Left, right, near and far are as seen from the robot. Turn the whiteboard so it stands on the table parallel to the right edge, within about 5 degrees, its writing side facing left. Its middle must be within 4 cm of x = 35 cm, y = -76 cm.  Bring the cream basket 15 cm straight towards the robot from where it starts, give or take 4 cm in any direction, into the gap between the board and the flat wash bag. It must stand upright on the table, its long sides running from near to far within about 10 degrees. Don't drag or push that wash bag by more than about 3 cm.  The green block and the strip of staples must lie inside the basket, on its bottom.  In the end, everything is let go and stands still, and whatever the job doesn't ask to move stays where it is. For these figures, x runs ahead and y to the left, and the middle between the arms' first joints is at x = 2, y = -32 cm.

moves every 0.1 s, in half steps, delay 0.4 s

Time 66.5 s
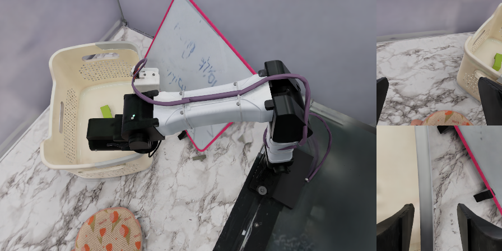C566 R476651319492565575600502509046 L437597228431507572571487570092

R500478504499500506489
R502478505499500506489
R502478505499500506489
R499480506499492506490
R497482505499486506490
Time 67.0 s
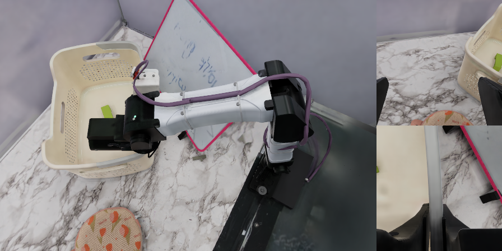C566 R475652319490565575599505509011 L437597228431507572571487570092

R491484505499474506490
R481486502500464504490
R470490499498458504490
R461492494498454504490
R458492491498460504490
R462494486497470505490
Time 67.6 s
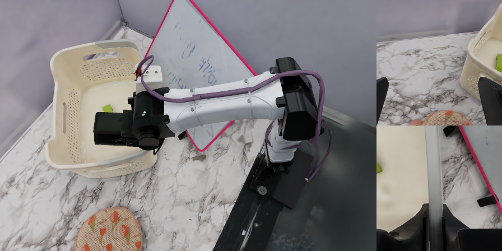C566 R477650321485565574599506514011 L437597228431507572571487570092

R467494485497478505490
R474496485497486505490
R479496488496490505490
R481496489496490505490
R483496490497492505490
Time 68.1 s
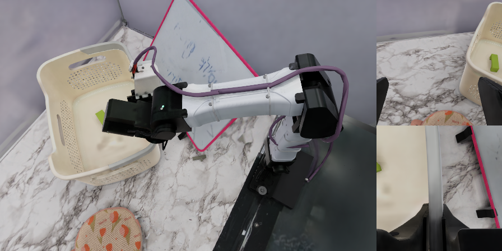C566 R475650323473565571595505531011 L437597228431507572571487570092

R485496489497494505490
R491496491497498505490
R494496495
R496496498
R496496498
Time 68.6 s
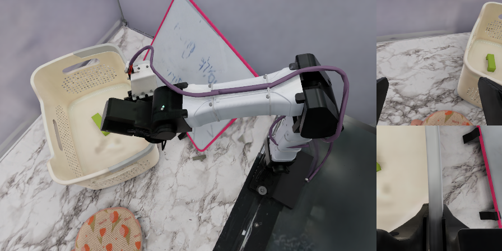C566 R473650322470565569593505536011 L437597228431507572571487570092

R496496500
R496496500
R496496500
R497496501
R497496501
R497496501
R497496501
R497496501
R497496501
R497496501
R497496501
R499496502
R499496502
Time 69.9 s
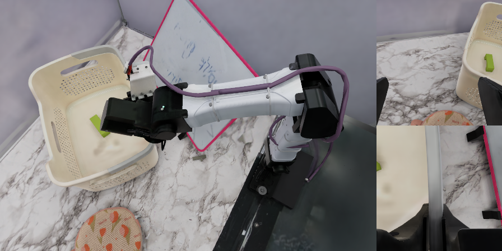C566 R472650321469566568593506536011 L437597228431507572571487570092

R499496502
R499496502501500503540
R499496502501500503540
R501498503500500500534
R510512502502498490500
R514524502501498483500
R514524502501498483500
R513524502501498483500
R516484494502498486505
R515440487502498487505
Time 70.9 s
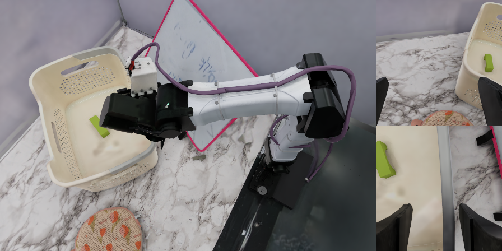C566 R470647321464564568593515535049 L437597228431507572571487570092

R520392494501496498500
R527368504499494506500
R554382526497492505500
R572384539495490506500
R585392558491490509500
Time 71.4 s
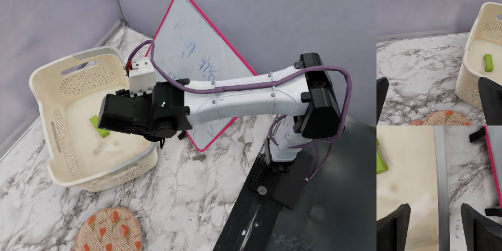C566 R470640320466565568592511537054 L437597228431507572571487570092

R587400564490488513500
R579424558490484511500
R568442548491482509500
R554456535491480509500
R548464534493478510507
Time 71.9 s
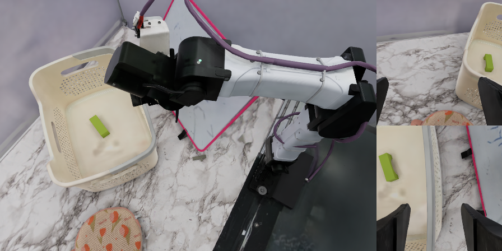C566 R480622328462564567592516537054 L437597228431507572571487570092

R550466535494478513507
R546468533496480513505
R544470532499480517500
R539472534499478520500
R529478532500480518500
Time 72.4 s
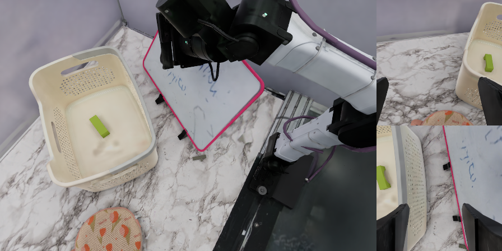C566 R496611342458564564590523537060 L437597228431507572571487570092

R530476534503480521507
R529476536504478524507
R521480530505480522505
R524480534507480523500
R522482533508476526500
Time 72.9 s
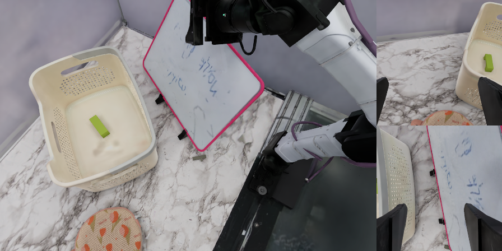C566 R508608351454563562589528536061 L437597228431507572571487570092

R512484526507478523500
R519490529508480526500
R509494524508476526500
R511498523508476526500
R509498522509478524500
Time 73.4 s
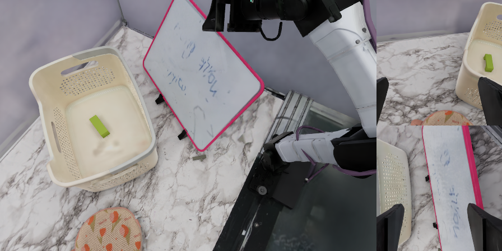C566 R520609360450561561587536535066 L437597228431507572571487570092

R496498513509476522500
R490502511508476520500
R491500509507478519500
R491498509507480517500
R490498511507482514500
